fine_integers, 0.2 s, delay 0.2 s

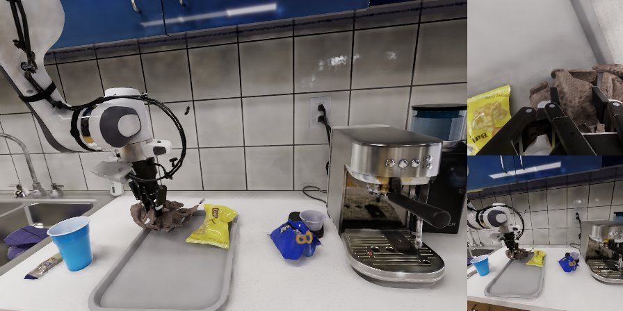R 529 40 105, 8 -3 -100, 35 94 0, 37. Camera -3 -337 414, 94 22 -25, 21 -97 -7
52860,3983,10510,5513,30111,-170,3735

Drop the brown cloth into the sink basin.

52515,5108,21329,826,28496,-137,169
